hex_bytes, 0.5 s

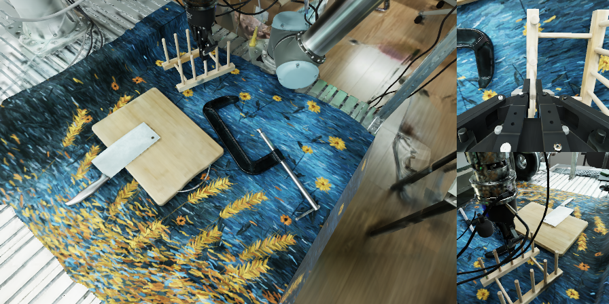R -56 531 635, 0 100 -1, -53 1 85, 10. Camera 655, 3 87 49, 100 -3 0

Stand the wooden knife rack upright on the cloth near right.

80180886B800800800FFE
